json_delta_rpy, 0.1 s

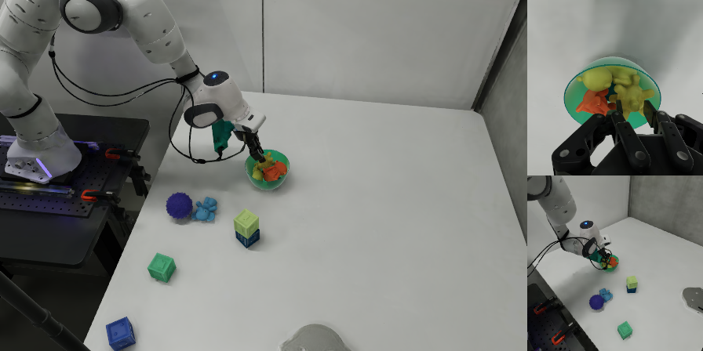R 628 146 102, 35 9 -93, -25 97 0, 36. Camera 747 -775 1041, -8 66 -75, 99 11 0

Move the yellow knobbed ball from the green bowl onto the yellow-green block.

{"arm": {"position": {"x": -0.4, "y": -0.2, "z": 0.2}}}
